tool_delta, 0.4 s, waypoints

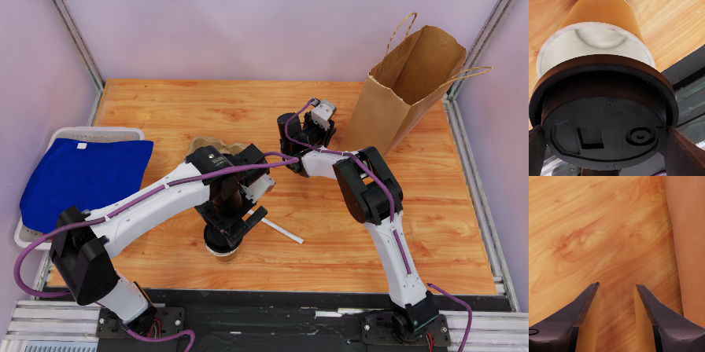R 190 904 708, 68 14 72, 72 -1 -69, 25. L -95 808 341, 6 99 9, 72 2 -70, 72. Camera 959, 0 86 51, 100 0 0

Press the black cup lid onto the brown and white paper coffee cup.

R500500500500500500501 L498491508498501504488
